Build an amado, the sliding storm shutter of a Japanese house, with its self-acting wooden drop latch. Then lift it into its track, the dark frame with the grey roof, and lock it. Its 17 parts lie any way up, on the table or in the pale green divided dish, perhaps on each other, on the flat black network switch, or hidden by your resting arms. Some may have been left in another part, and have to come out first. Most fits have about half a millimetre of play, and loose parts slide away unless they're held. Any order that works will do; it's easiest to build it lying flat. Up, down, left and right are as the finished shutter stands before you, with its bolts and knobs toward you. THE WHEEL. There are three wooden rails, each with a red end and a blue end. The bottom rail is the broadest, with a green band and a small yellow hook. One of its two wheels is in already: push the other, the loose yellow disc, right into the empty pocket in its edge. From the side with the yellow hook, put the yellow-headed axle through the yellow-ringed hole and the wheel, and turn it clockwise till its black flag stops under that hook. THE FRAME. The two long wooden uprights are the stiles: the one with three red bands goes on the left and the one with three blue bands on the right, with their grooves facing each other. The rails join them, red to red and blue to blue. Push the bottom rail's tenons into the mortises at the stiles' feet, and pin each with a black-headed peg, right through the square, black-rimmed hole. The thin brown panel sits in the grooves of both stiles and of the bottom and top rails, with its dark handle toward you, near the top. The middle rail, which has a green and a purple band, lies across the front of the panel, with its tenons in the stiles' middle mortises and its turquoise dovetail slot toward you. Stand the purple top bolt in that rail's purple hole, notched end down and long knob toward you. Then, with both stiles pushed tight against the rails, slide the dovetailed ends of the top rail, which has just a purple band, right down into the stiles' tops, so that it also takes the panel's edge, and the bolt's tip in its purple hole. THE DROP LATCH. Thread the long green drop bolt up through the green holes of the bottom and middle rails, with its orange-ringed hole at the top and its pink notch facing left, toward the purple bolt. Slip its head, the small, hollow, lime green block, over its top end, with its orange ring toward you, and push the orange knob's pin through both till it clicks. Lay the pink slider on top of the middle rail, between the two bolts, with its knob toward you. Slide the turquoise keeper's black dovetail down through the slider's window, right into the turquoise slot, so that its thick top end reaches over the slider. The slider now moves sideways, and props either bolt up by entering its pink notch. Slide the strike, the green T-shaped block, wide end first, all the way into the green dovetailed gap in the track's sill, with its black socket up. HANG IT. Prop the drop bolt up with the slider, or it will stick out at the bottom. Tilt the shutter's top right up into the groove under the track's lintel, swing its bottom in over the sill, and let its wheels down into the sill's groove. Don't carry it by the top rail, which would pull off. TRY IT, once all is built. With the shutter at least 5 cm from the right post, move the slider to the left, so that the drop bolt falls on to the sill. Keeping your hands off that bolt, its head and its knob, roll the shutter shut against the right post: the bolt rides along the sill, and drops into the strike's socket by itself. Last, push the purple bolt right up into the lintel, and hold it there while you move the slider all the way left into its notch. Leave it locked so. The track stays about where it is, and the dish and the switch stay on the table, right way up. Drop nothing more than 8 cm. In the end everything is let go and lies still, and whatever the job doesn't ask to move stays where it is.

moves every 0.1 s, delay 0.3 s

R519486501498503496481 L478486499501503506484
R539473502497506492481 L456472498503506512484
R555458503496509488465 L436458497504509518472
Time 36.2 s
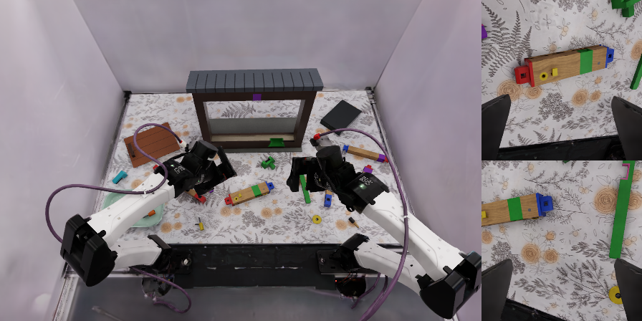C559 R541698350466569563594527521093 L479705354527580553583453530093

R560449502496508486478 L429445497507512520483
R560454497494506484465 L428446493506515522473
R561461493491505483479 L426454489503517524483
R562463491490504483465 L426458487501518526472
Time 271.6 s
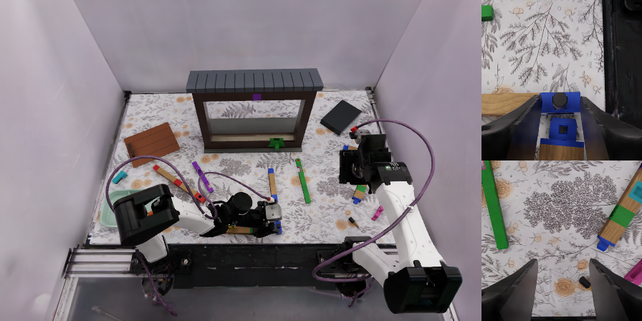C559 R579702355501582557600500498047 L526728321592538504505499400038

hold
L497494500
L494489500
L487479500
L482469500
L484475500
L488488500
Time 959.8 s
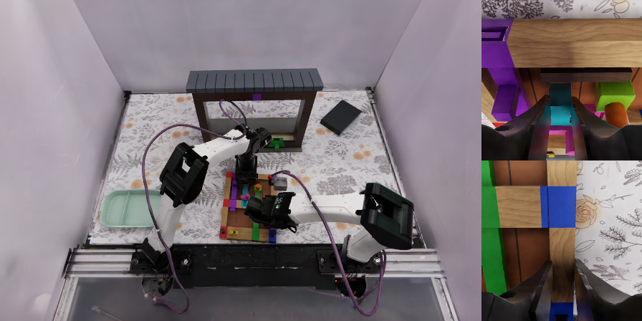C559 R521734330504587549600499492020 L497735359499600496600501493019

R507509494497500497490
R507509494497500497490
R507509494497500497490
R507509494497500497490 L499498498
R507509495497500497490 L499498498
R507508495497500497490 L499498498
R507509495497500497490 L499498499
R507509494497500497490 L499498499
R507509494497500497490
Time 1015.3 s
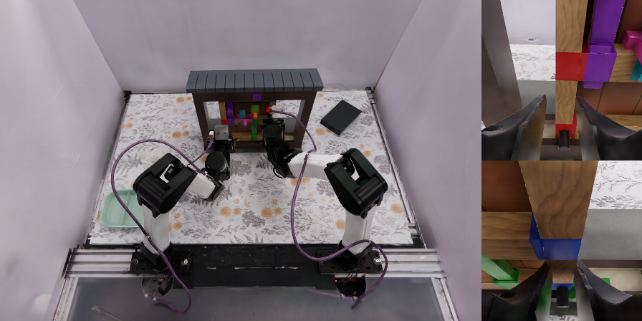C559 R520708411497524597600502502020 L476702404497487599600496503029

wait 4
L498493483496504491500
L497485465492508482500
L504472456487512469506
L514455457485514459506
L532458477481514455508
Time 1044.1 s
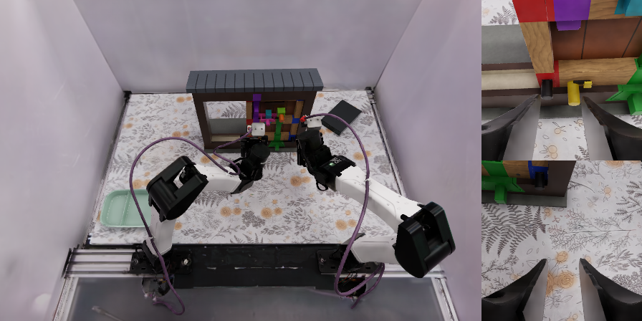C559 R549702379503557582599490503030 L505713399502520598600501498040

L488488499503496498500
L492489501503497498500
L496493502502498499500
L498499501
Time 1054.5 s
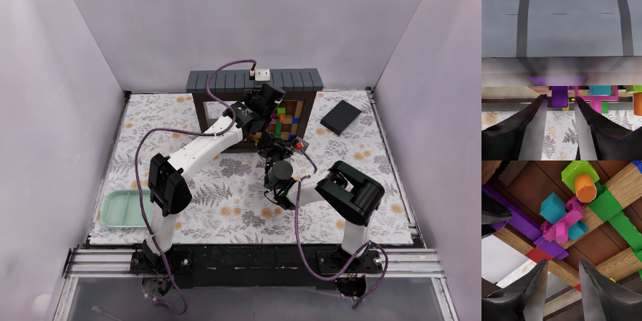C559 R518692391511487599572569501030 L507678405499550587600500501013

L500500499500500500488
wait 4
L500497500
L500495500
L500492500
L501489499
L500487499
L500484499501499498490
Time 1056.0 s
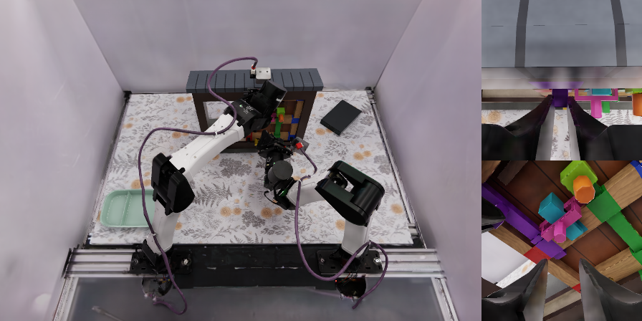C559 R518692391511487599572569501030 L506676405498551586600501502013

L502492498
L502492498
L502492498
L502492499
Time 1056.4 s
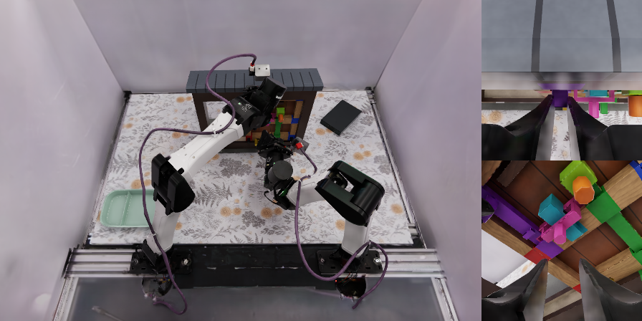C559 R518692391511487599572569501030 L506674405498550587600501502013

L502493499
L502494499
L502497499
L502497499
L502497499
L501497499
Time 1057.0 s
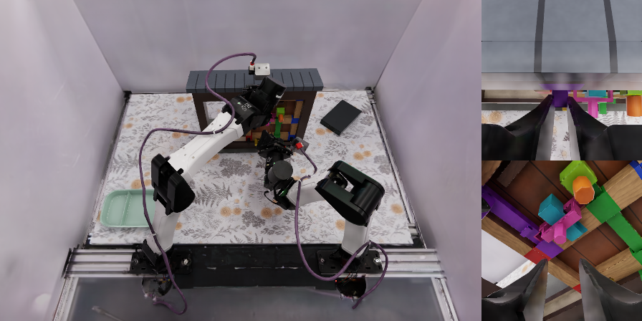C559 R518692391511487599572569501030 L506673405498549587600500502013

L501497499
L501497499
L501497500
L501498500
L501498499
L501498500
L501498500
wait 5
R500499507499500501500 L500498500
R499498513 L500498500500500500490
R498497517499499501500 L500498500
R497494516 L499498501
R495494515501497502500 L499498501
R494495513501496501500 L499497501
R493494514501496501500 L499497501
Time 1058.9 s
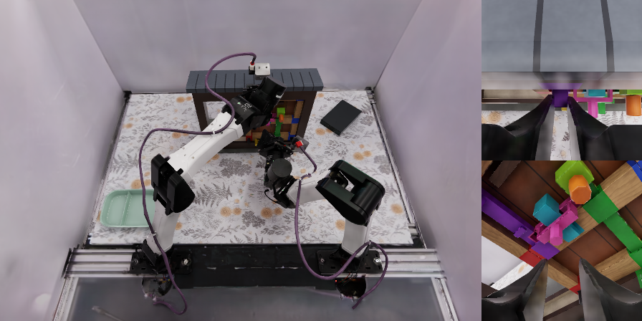C559 R518693393512489599572569499030 L507673405498549587600500502013

R493493512501497501500 L499497501
R493493512501497501500 L499497501
R493493512502497501500 L498498501
R495494512502498501500 L498499501
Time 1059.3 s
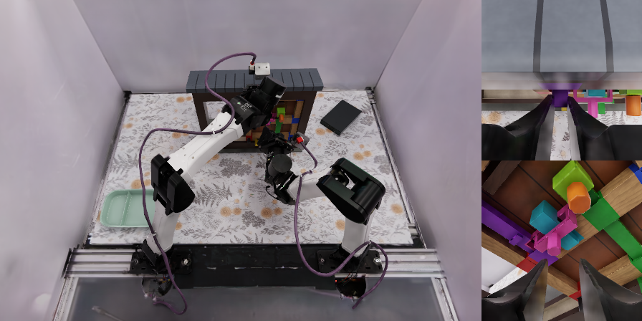C559 R519693397511490599572570499030 L507672405499549587600499502013

R495493510502498501500 L498500501
R495493507502498502500 L498502501
R494492505502498502500 L498502501
R494491505502498502500 L498502501
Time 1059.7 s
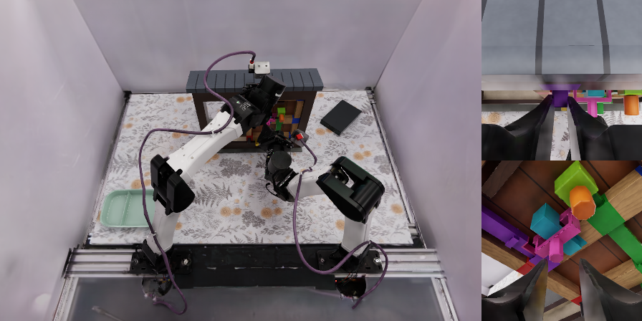C559 R518693398511490599572569499030 L507671405500549587600499501013

R495491505502498502500 L499502501
R496493504 L499502501
R498497503 L498502501
R499499501 L498502501
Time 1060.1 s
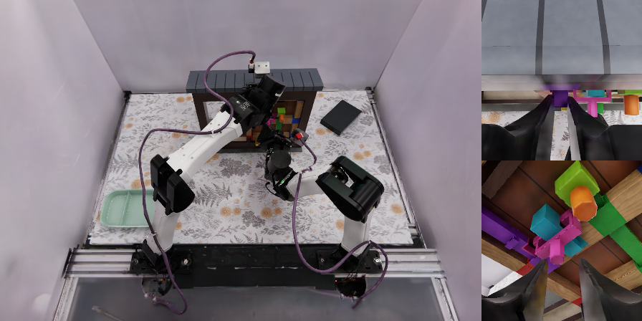C559 R518693399510490599571570500030 L507671405500549587600499501013

L499502501
L499502501
L499502501
L499502501
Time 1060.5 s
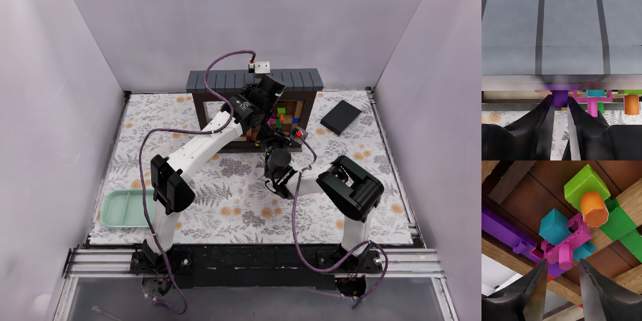C559 R517691400509489599571571502030 L507671405500550587600499501014

L499502501
L499502501
L499502501
L499502501
L499502501
L499501501
L499501501
L499502501
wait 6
L502502500
L502503500
L503503500
L504504499
R502500500 L504504499
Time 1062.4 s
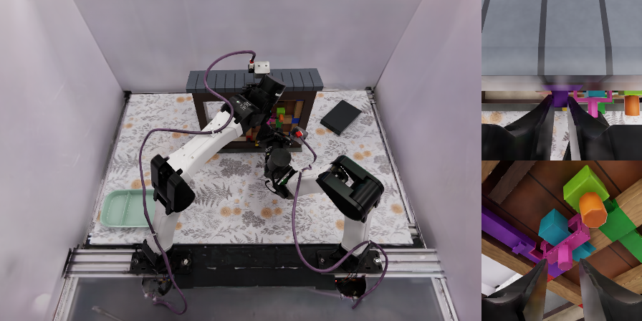C559 R517691400509489599571571502030 L506671405499549587600500502014

R504499501501501500500 L504504500
R503499501501501500471 L504504500
R503500501501501500471 L504504500
R503500500501501500480 L504504500
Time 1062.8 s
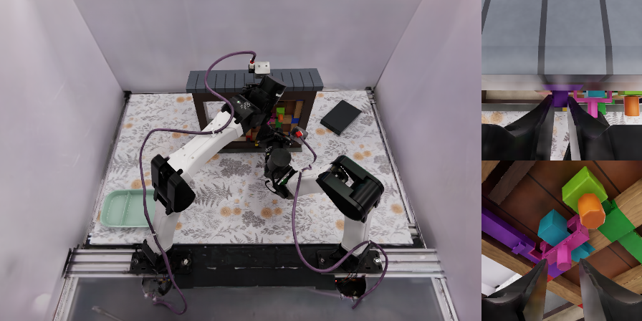C559 R517691400509489599571571502030 L506671405498549587600500502014

R502500500501501500489 L504504500
R502500500501501500489 L504504500
R502500500501501500489 L503504500
R502500500 L502502499
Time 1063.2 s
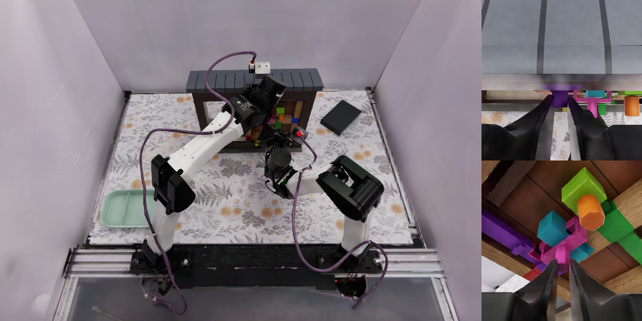C559 R517691400509489599571571502012 L506671405498549587600500502014

R502500500
hold
hold
hold
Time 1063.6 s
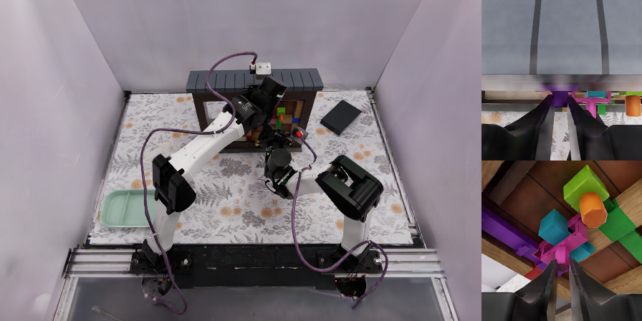C559 R517691400509488599570571502012 L507672405498549587600501502014

hold
hold
hold
hold
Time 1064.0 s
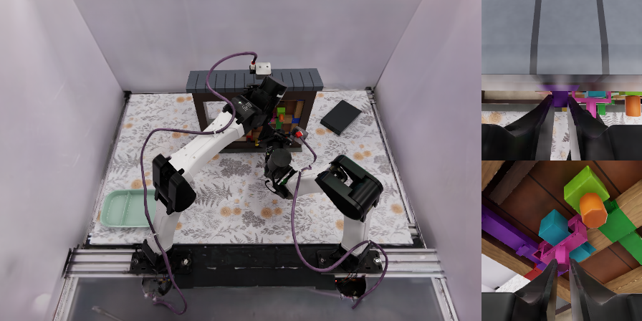C559 R517691400509488599571570502012 L507672405498549587600500502014

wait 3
L500499499
L501498499
L501497499
R499500499 L501495500
L501495500
L501496500
L501496500
R498501499 L501496500
R498502499 L501497500
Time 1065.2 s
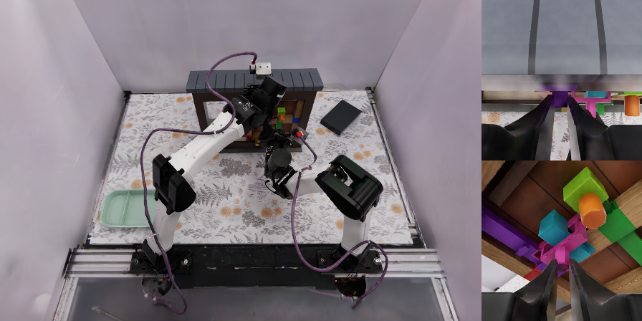C559 R518691400510488599571571502012 L507672405498549587600500502014

R498502499499499499490 L501497500
R498502500
R498503500 L501498500
R498503500
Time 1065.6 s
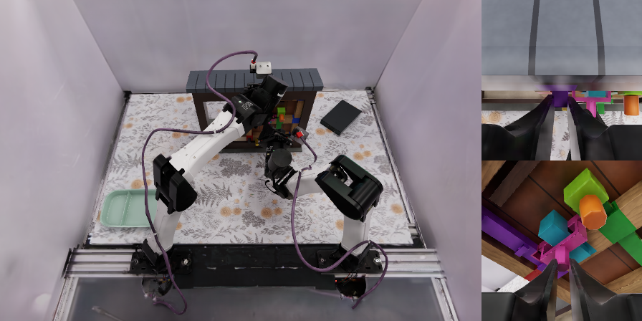C559 R518691400510487599570571502012 L507672405498550587600500502014

R498503500
R499503500
R499503500
R497503500
R496503500
R495503500
R493502501
R491501500
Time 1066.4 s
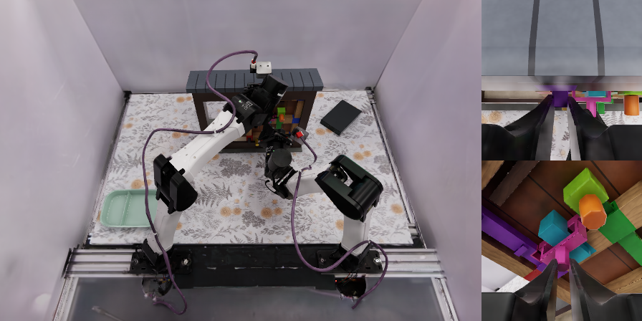C559 R518691400510487599571571502012 L507672405498550587600500502014

R490501500
R491501501
R492501501
R492501501
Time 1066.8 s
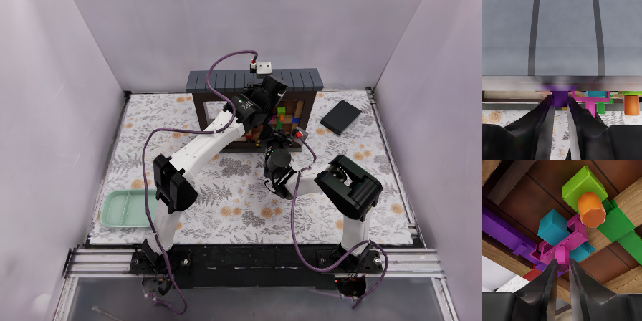C559 R517692400511488599571571501012 L507672405498550587600500502013

R492501501
R492501501
R493501501
R496501501
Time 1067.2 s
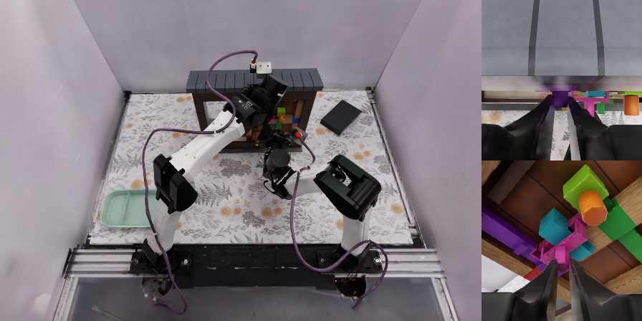C559 R517692400512488599570571501012 L507672405498550587600500502013

hold
hold
hold
hold
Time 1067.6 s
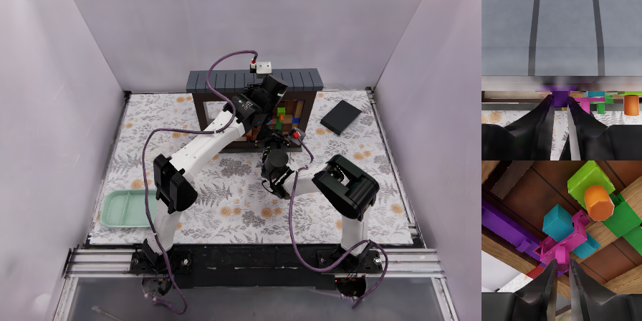C559 R516692400511488599571571501012 L507672405498550587600501502013

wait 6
R499501500500499499519
R499501500500499499519
R499501500500499499518
R502497499
R505493499502502503500
R505492499502502503500
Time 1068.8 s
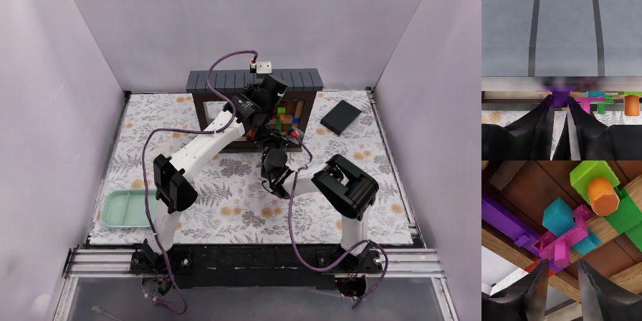C559 R514693401508489599573569501029 L507672405498550587600501502013

R505493499502502503500
R504493494502503503500
R504494489502503504500
R503496483501503503500
R502499479501502502500
R505500482
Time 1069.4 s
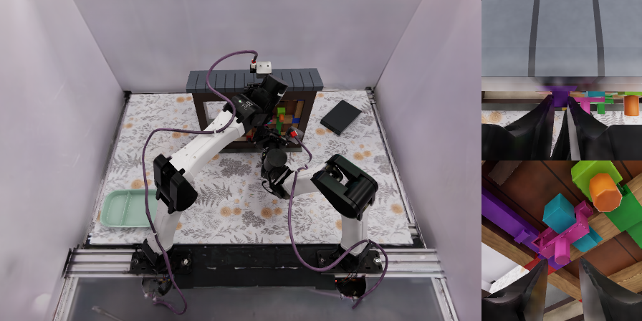C559 R514693400508488599572569502029 L507672405498550587600501502013

R506497484
R507495486501503502500
R506495486501502502500
R506495485
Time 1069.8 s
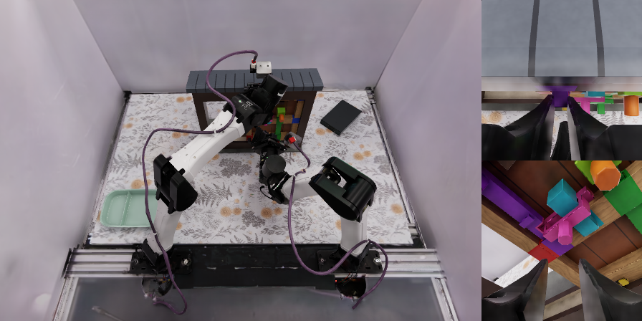C559 R513694396508488599572569502029 L507672405498550587600501502013

R506494485
R506494485
R506493487
R506494491
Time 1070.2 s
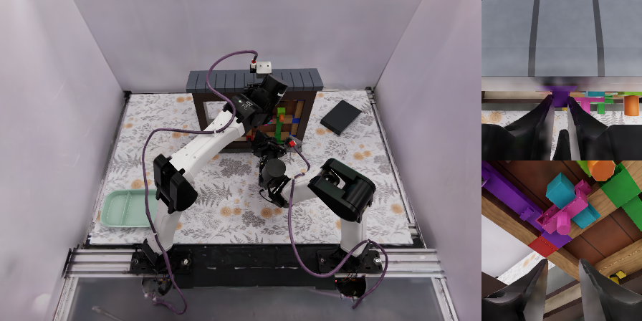C559 R513695393508488599572569502029 L507672405498550587600501502013

R507494494
R507494495
R507495495
R506495495
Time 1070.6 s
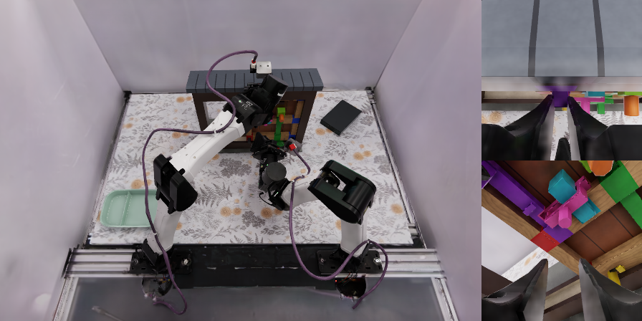C559 R512695391509488599572570502029 L507672405498550587600501502013

R505495496
R502496497
hold
R500502499
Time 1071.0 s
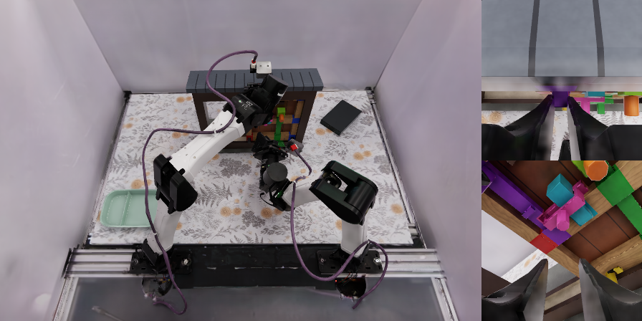C559 R514694390510488599571570502029 L507672405498550587600500502013

R500502500
hold
hold
hold
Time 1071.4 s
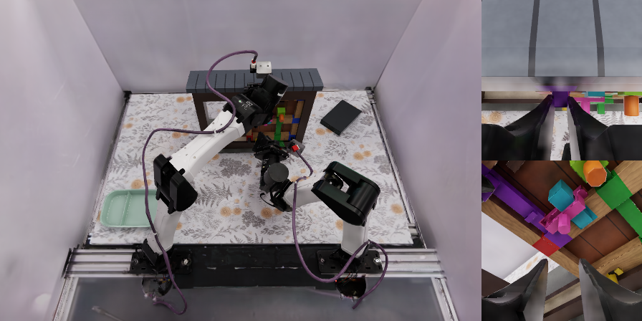C559 R514693390511487599571571501029 L507672405498550587600500502013

L499502501
L499503501
L498505502499500500490
L497506502
L497507502499500500517
L497506502499500500517
L497506502499500500516
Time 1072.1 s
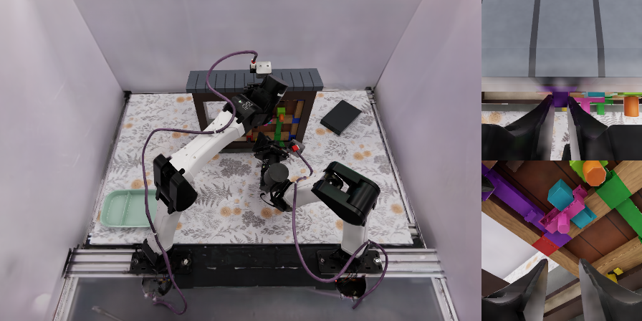C559 R514693390511487599571571501029 L507672405498549587600500502013

L492508500497499503500
L490510499497498504500
L490510499497498504500
L490510499497498504500
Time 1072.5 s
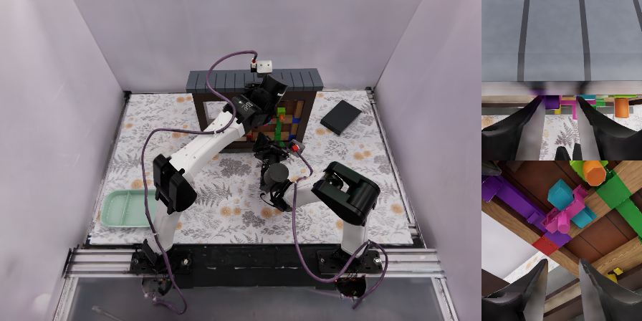C559 R514693390511487599571571501029 L509671406501548588600497501030

L491505495497499503500
L491500492497499503500
L492492486497499503500
L491487481497498503500
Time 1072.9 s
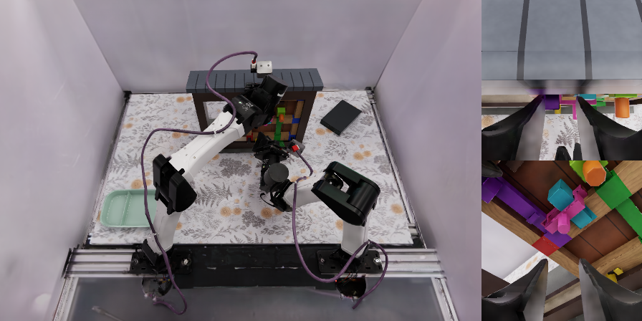C559 R514693390511487599571571501029 L509671406501548588600497501030

L492480475498499503500
L493474470498499503500
L491479476499498504500
L488485485499497504500
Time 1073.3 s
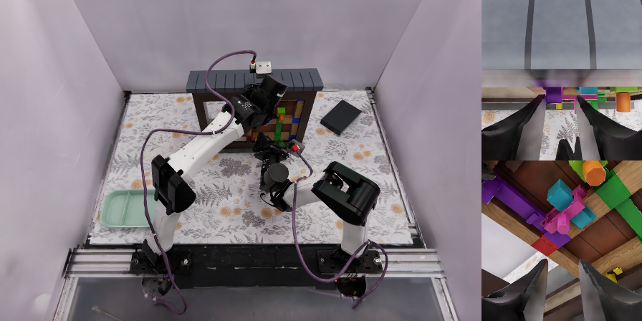C559 R514693390511488599571570501029 L509669403502550587600496500030

L485496493499496506500
L485503497498496506500
L487502498499496506500
L488501499499496505500
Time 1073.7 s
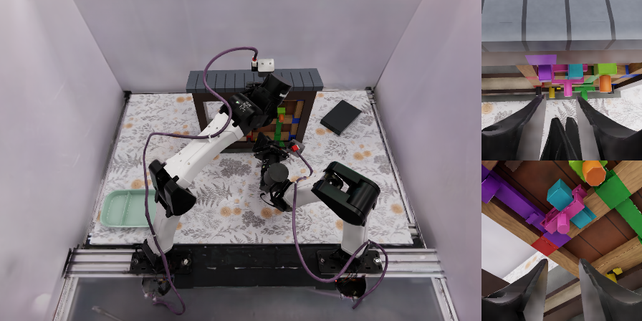C559 R514693390511488599571570501029 L510663397504549587600494498030

L490500499500496504500
L493500500500497503500
L497504501499498503500
L499505501
